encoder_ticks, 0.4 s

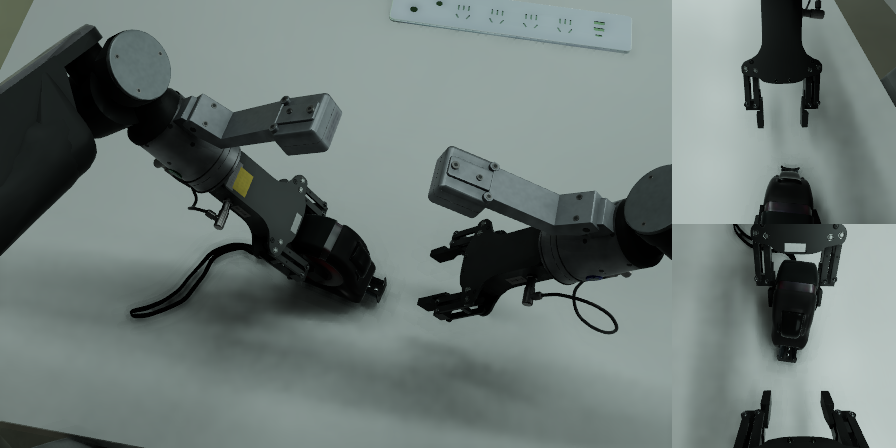R joints 46 28 -48 -68 5 22 67, 502 -47 58, 7 64 -76, 99 -11 0, 46. L joints -62 28 72 -49 -23 1 -72, 514 74 56, -8 -66 -75, -99 11 1, 44. Camera 107 -17 821, 49 9 -86, 18 -98 0
2568,2372,1502,1272,2103,2304,2812,46,1343,2362,2872,1495,1788,2058,1227,44

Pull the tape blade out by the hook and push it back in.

2568,2372,1502,1272,2103,2304,2812,45,1340,2363,2870,1491,1785,2057,1229,28
